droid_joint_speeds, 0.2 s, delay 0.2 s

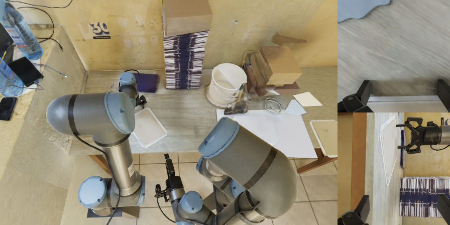R joints 48 -101 -152 -89 35 74, 174 9 62, 95 24 -18, 17 4 98, 88. L joints -88 -109 -121 -40 90 -31, 496 192 0, 0 0 -100, 54 -84 0, 88. Camera -132 14 1024, 51 -2 -86, -2 -100 1

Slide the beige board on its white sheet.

[0.00, 0.00, 0.00, 0.00, 0.00, 0.00, 0.00, -0.01, 0.00, 0.00, 0.00, 0.00, -0.01, 0.01]
